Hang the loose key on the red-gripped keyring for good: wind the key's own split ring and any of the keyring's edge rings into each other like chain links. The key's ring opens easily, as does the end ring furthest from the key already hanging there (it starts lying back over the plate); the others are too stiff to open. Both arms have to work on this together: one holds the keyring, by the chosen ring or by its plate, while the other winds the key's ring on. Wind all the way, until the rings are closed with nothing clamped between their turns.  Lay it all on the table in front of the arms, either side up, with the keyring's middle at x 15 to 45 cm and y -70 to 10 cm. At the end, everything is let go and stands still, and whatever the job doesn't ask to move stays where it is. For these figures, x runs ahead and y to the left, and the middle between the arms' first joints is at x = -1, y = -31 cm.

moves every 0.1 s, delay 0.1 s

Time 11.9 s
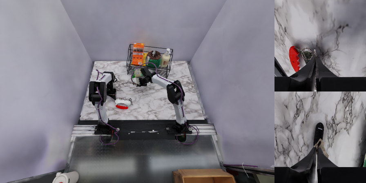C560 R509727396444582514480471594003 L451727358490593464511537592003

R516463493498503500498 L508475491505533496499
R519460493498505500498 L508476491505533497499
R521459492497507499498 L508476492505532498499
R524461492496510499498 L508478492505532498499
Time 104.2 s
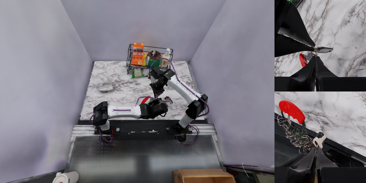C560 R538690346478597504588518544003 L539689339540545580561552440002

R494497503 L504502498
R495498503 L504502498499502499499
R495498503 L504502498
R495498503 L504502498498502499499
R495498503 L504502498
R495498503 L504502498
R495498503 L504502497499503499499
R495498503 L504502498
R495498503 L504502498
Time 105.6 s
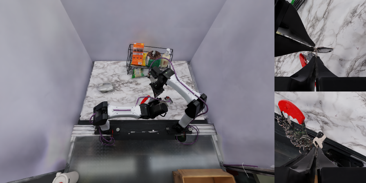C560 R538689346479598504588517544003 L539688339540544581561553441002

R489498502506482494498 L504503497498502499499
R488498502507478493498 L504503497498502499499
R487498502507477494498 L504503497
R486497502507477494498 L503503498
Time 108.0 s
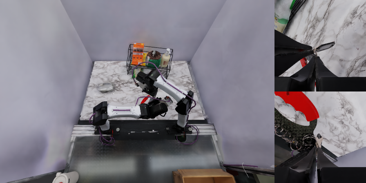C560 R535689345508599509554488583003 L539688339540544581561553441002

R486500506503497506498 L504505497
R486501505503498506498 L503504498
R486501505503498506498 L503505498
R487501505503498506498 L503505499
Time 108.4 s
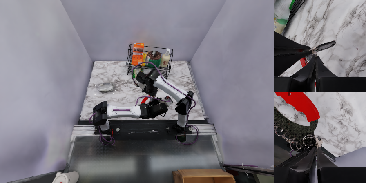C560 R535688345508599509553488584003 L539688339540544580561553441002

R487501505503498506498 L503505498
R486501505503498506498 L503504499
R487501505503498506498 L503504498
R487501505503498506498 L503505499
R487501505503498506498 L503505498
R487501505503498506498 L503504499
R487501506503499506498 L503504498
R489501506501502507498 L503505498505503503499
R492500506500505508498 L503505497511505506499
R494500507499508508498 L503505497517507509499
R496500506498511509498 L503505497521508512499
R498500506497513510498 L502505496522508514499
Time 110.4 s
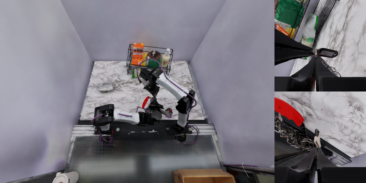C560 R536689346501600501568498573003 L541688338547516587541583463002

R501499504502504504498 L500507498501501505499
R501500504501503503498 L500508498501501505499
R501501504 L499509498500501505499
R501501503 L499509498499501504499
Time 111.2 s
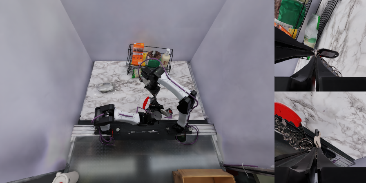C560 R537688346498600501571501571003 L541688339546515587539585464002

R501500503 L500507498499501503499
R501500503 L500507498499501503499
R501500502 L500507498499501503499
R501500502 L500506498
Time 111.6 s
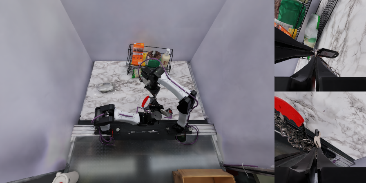C560 R536688346498600501571501571003 L540688339546516587538585464002

R501500502 L500505498
R502500502 L500504498
R502499502 L501504498
R502500502 L501503499
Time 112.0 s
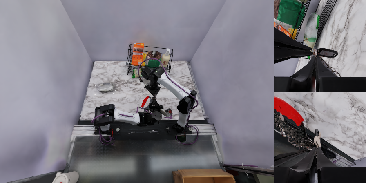C560 R536689346497600501571501571003 L540688338546516587537585464002

R502499503 L501503499
R502499503 L501503499
R502499503 L501503499
R502499502 L501503499
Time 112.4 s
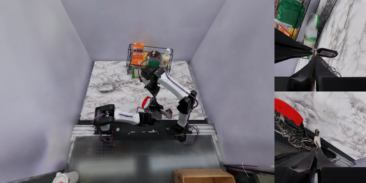C560 R536689346497600501571501571003 L540688338546516587538585464002

R502499502 L501503499
R502499502 L501503499
R501499502 L501503499
R501499502 L500503499
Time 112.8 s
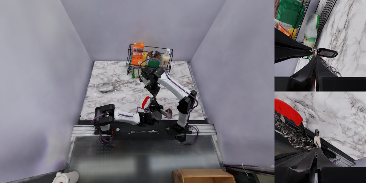C560 R536689346497600501571501571003 L540689338546517587538585464002

L501503499
L500502499
L501502499
L501502499
L501502499
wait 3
R500499502 L501501499505502505499
R500499501 L501502499510504509499
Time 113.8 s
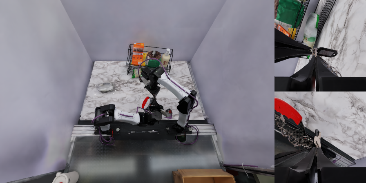C560 R536689346498600500571501571003 L540689338546517587537586464002

L501502498515505513499
R500500500 L500502498518505515499
R500500500500500500498 L500502498519506517499
L500502498519506518499
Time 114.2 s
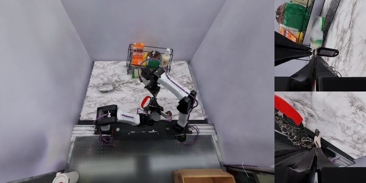C560 R537689346499600501571500571003 L541690339548510587526593475002

R500500499 L499502497520506519499
L499501497520506519499
R501499498 L500501497520505520499
R501498498 L500501497519504520499
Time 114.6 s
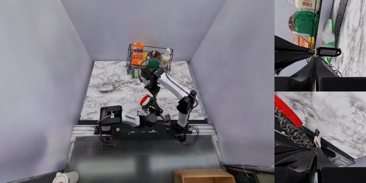C560 R537689346499600500571501571003 L541690338551503586510599490002

R502498498500500499498 L500501497519503521499
R502498497 L500501497519503521499
R502498497 L499501498519503522499
R502497497 L498501498520502522499
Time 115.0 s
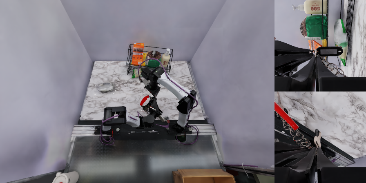C560 R537689346499600500571501571003 L541691338554498584495600505002

R502497497 L498501499520501523499
R502497498 L497501500520501523499
R502497498 L497501501515500518499
R502497499 L497500502510500514499
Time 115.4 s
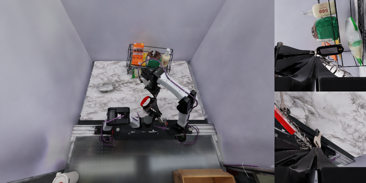C560 R537689345500600499570501571003 L541691337557494582480596521002

R502497500 L498500502507499510499
R502497500 L498500502505499508499
R502497500 L497500503504499507499
R502498500 L497500503504499506499
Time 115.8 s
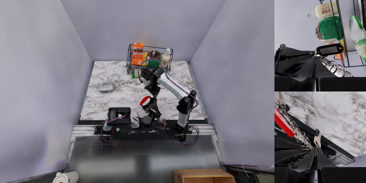C560 R537689345500600498570501571003 L541692337557494582476594524002

R501498500 L498500503503499505499
R501498501 L498500502502498504499
L498500502501498503499
L498501502
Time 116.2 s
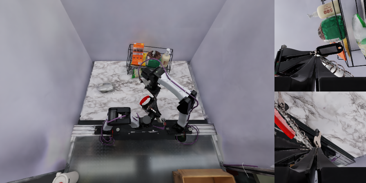C560 R537688345499600499570501571003 L541691337558494581473593526002

L498501502
L498501502
L498501501
L498501501
L498501501
L498500501
L498500501
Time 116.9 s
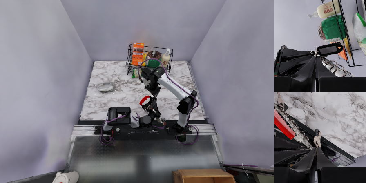C560 R537688345499600500571501571003 L541691337557494582471592527002

L498500501
L498500501
L498500501
R503501497 L498499501
R504502495 L498499501
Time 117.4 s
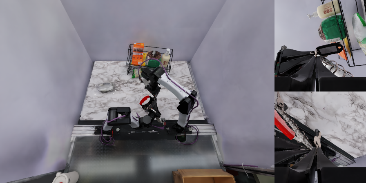C560 R537688345499600500571500571003 L541692337557494582471592527002

R504502495 L498499501
R503500495 L498498501
R503499495 L498498501
R503499495497499498498 L498497501499499497499
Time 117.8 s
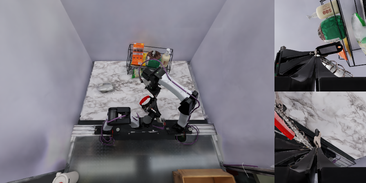C560 R538689345498600502571500570003 L541692337558495582469591527002

R503499495497499498498 L498498501
R503499495497500499498 L498498501
R503499495497500499498 L498498501
R503499495497499499498 L498498501
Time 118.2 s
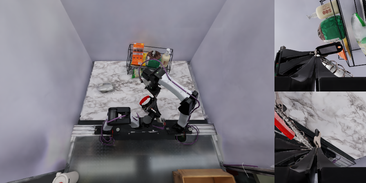C560 R538689345498600502571500570003 L541692337558495582470592526002

R503499495497499499498 L498498501
R503499495497499499498 L498498501
R503499495497500499498 L498498501
R502499495 L498498500
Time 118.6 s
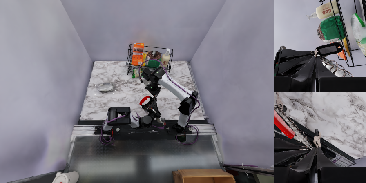C560 R538689345498600502571500570003 L541692337558495582471592526002

R502499496 L498498500
R501500497 L498498500
R501500497 L498498501
R500500498 L498498502
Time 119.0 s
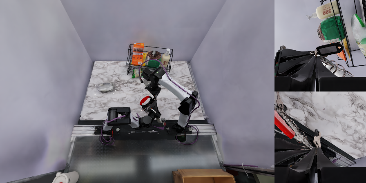C560 R538689345498600501571500570003 L541692337558495581471592526002

R500500498 L498498502
L498499502
R500501498 L499499502
R500501498 L499500501
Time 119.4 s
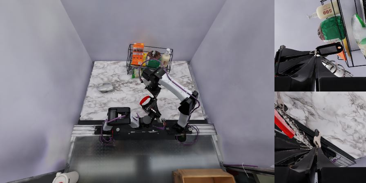C560 R538688344498600501571500570003 L541692337558495581472592526002

R500501498
R500501499
R500501499
R500501499
R500502499
R500502499
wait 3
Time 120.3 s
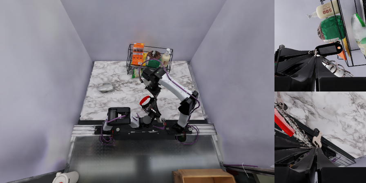C560 R538688344498600501571501571003 L541692337557495582472592526002

hold
R501503498
R502505497
R502505497
R503505497
R502504497
R502503497
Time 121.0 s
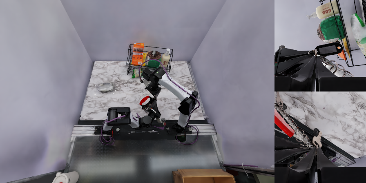C560 R538688344499600501571500571003 L541692337557496582471592526002

R502503497 L500498501
R502503497 L500498501
R501502498 L500498500
L500497500
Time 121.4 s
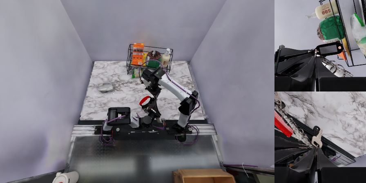C560 R539689343500600500571500571003 L541693337557496582470592526002

L500496500
L500497500
L500497500
L500497500
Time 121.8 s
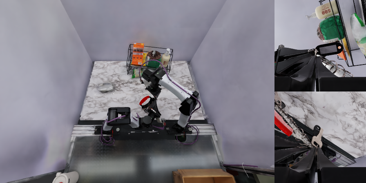C560 R539689343499600501571500571003 L541692337557496582470592526002

L500497500
L500497500
L500498500
L500498500
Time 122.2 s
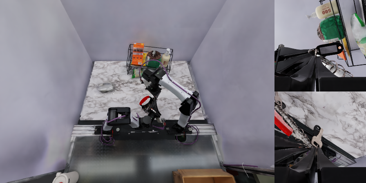C560 R539689343499600501571500570003 L541692337557495582471592526002

R500500500500500499514 L500498500
R500500500500500499510
R500500500500500500508
R498500498 L501498500
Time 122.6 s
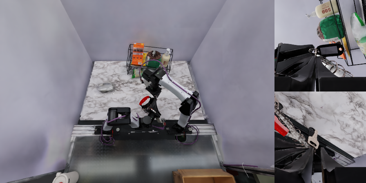C560 R539689344500600502571498570013 L541692337557495582471592525002

R497500498 L501498499
R498500498 L501499499
R498499498504499506500 L502498499
R498498498509499511500
R499496497513499515500
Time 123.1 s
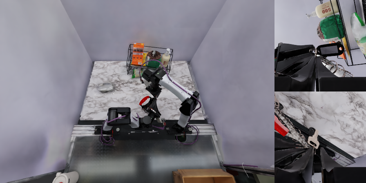C560 R540689343498600504571499570012 L541692337557495582471592525002

R496494500516499518500
R494494504518499519500
R492496510521500519500
R491496513522501519500
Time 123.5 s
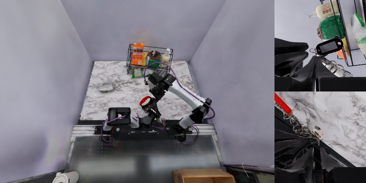C560 R542688339481597516571502571012 L541692337557495582472592526002

R491495515522501519500
R490494516523501519500
R490493517523501519500
R490492517523501519500
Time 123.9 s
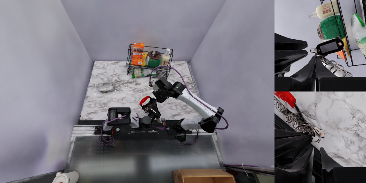C560 R543688337465589530570503571012 L541692337557495582472592526002

R490490518523502520500
R490489518524502520500
R490489517524502520500
R490487517524502520500
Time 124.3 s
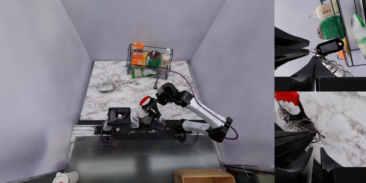C560 R544689336451575544570503572012 L541692337557495582472592526002

R490486517524502520500
R490485518519502515500
R490485519514503510500
R490484519511503506500
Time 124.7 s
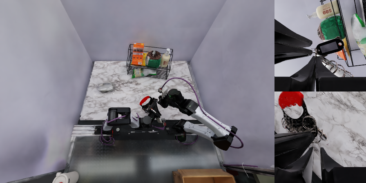C560 R543687336440559554569504572012 L541692337558495582472592526002

R492489518508503503500
R494493515507503502500
R496494515506503501500
R497495513505503500500
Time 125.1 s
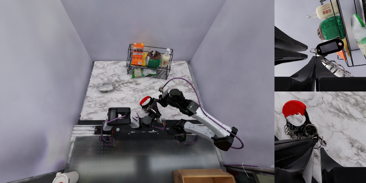C560 R542686338439556556569503572012 L541692337558495582471592526002

R498496510504502500500
R500496506503501500500
R500496503
R501498501
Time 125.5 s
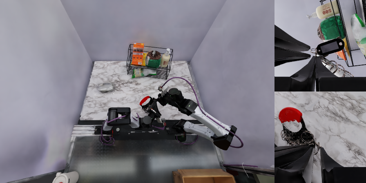C560 R541685341440554559571501571012 L541692337557495582471592526002

hold
hold
hold
hold
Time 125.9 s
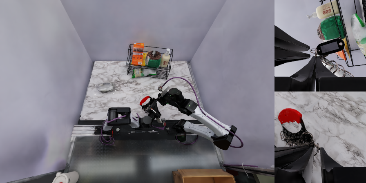C560 R541685341440554559570500571012 L541692337557495582471592526002

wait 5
R498502501
R497503503
R497503504
R498501503
R498500503
R499498503
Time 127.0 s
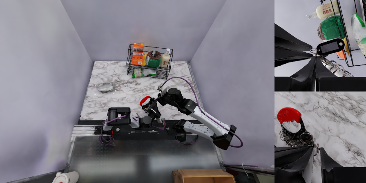C560 R541686341440555558570500571012 L541692337557495582471592526002

R499498503
R499498503
R499498502
R499499501
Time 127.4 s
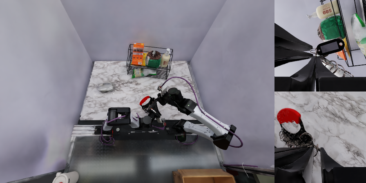C560 R540686342440555559570501571012 L541692337557495582471592526002

hold
hold
hold
hold
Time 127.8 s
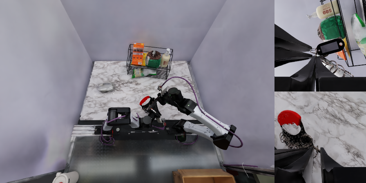C560 R540685342440554559570501571012 L541692337557495582471592526002

hold
R500502501
R499501502
R499500502500500500488
R500500501500500500488
R500499501500500500494
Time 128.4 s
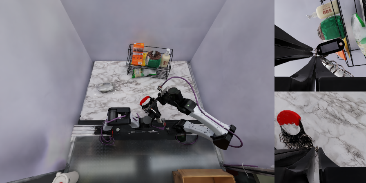C560 R540686342440554559570500571004 L541692337557495582471592526002

hold
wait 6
R500500500494500497498 L500501499500500503499
R501501500487499493498 L501502499500500507499
R502501500480498490498 L502503499500501510499
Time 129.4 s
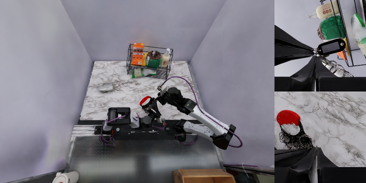C560 R540686343441557556570502571004 L541692337558496582470592526002

R503501498477498488498 L502504498500501512499
R506504493475497487498 L503505497499501514499
R508507490475497486498 L505506495499502514499
R509506488474497486498 L505506495499502515499
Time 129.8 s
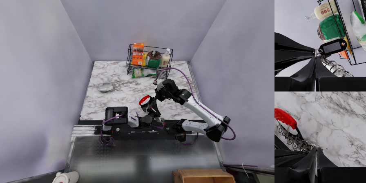C560 R538687345447575540570511571003 L541691338557502582461589525002

R510507488474497486498 L506508495499502514499
R510506487480497489498 L505509495499502512499
R510504487487498493498 L505508495499502508499
R509500487494498496498 L504506495499502505499
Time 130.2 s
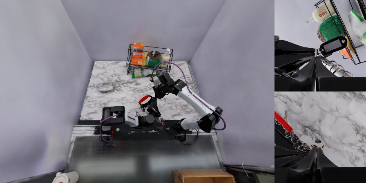C560 R539689345456586524570517569003 L542693337557508582453584525002

R507497489496499498498 L502503495
R506496489497499498498 L501502496
R505496490497499499498 L501502496
R504496492 L501502496
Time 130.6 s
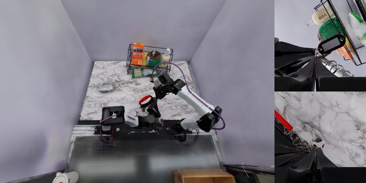C560 R540690344457587522570517569003 L542693337558509581451584525002

R503497494 L500502498
R501497496 L499502499
R500497497
R500497498 L499501501
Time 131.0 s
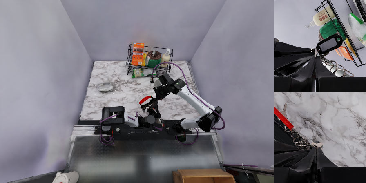C560 R541689343458588520570517569003 L543693336559510580451583526002

R499497499 L499501501
R499498500 L498502502
L498503502
L498503501
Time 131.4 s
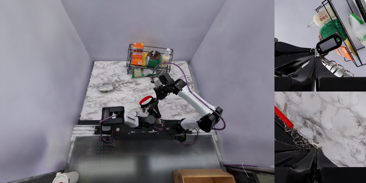C560 R541689343458588521570517569003 L543693336559509580452584525002

L499503500
L499503500
L499503501
L499503501
L499503500
L499503500
L499503500
L500502500
L500502500
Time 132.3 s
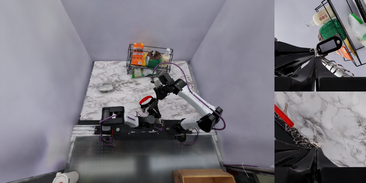C560 R541689342457588520570518569003 L543693336558509581452584525002

L500502500
L500502500
L500502499
R501502500495499495498 L502504498
R502505499490497491498 L504506497501500502499
R503508498486496486498 L506508497
R505513496482495484498 L508510496500501504499
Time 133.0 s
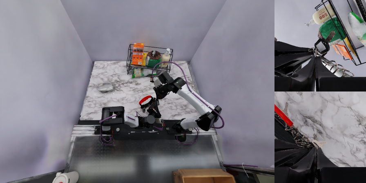C560 R540688344460590516569519570003 L542693336557509581452584525002

R510517491480495481498 L510510494500501504499
R512516490480495481498 L512509493500502504499
R513515488480494480498 L513509493500502504499
R514515487480494480498 L513509493500502504499
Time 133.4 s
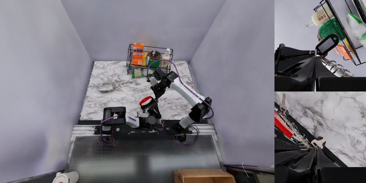C560 R541691344473596499569521569003 L544695335557510582450583525002

R514512488484495483498 L511507494500502503499
R515512488484495483498 L511507493500502503499
R515511488484495483498 L512506493
R514510489486495484498 L511505493
